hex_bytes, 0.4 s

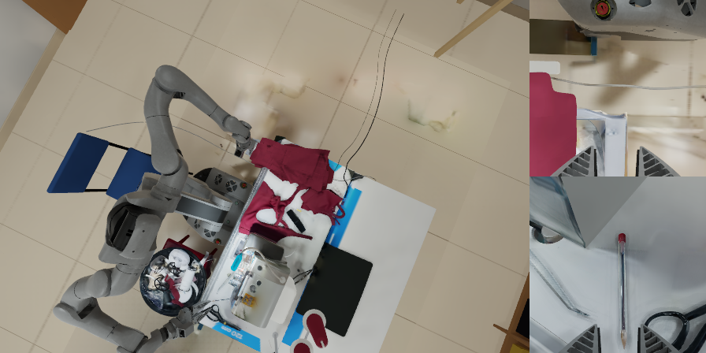R -321 1151 -655, 61 79 8, 13 0 -99, 29. L -109 1208 257, 0 100 -1, -91 0 42, 32. Camera 1206, 0 100 7, 100 0 0

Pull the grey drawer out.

82E803849800800800C098097FA843800800800BA4
